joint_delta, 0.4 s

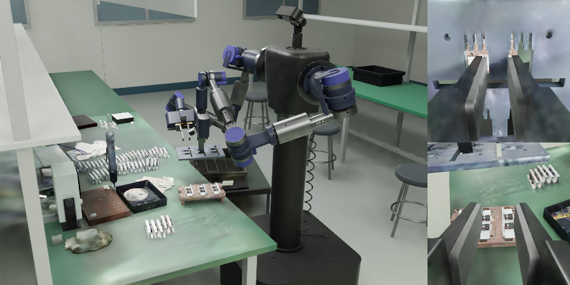R joints 106 -86 -66 -104 68 101 -56, 407 -155 233, 15 90 -40, 98 -20 -8, 21. L joints 18 92 -28 -87 -68 109 -85, 389 9 233, -1 -9 -100, -16 -98 9, 14. Camera 936 1678 903, -32 -88 -34, -94 34 0

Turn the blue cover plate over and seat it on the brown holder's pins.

R493512491490503483478499 L483519514523489525501486
